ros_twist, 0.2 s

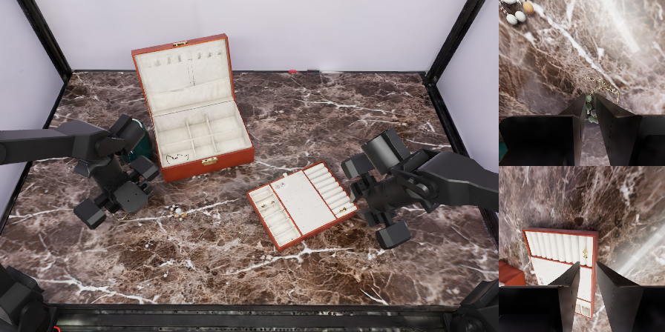R 236 -225 71, 29 23 -93, -84 -41 -37, 19. L 259 289 12, 0 0 -100, -78 62 0, 7. Camera -121 0 721, 58 1 -82, 2 -100 0

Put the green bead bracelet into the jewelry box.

right_twist: {linear: {x: 0.000, y: 0.000, z: 0.000}, angular: {x: 0.00, y: 0.00, z: 0.00}}
right_gripper: {position: 0.019}
left_twist: {linear: {x: 0.002, y: 0.000, z: 0.059}, angular: {x: 0.00, y: -0.01, z: 0.00}}
left_gripper: {position: 0.002}
